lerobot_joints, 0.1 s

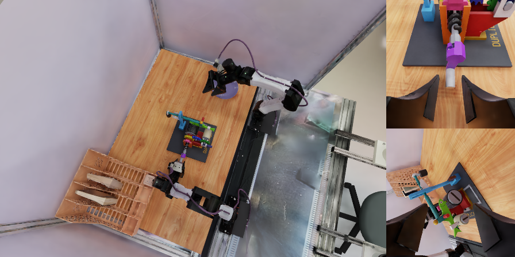R joints -13 66 51 -26 -28 58, 327 -271 197, 74 31 -59, -48 -37 -80, 83. L joints -3 116 61 -15 76 69, 355 127 45, 3 -97 -23, -100 -3 1, 36. Camera 214 303 1349, 10 -28 -95, -94 -34 0
{"right_j1.pos": -12.5, "right_j2.pos": 66.4, "right_j3.pos": 51.4, "right_j4.pos": -26.3, "right_j5.pos": -28.1, "right_j6.pos": 58.5, "right_grip.pos": 99, "left_j1.pos": -3.5, "left_j2.pos": 116.2, "left_j3.pos": 61.3, "left_j4.pos": -14.6, "left_j5.pos": 75.9, "left_j6.pos": 69.1, "left_grip.pos": 42}

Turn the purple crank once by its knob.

{"right_j1.pos": -12.5, "right_j2.pos": 66.4, "right_j3.pos": 51.4, "right_j4.pos": -26.3, "right_j5.pos": -28.1, "right_j6.pos": 58.5, "right_grip.pos": 100, "left_j1.pos": -3.4, "left_j2.pos": 116.8, "left_j3.pos": 62.2, "left_j4.pos": -17.0, "left_j5.pos": 75.6, "left_j6.pos": 71.4, "left_grip.pos": 43}
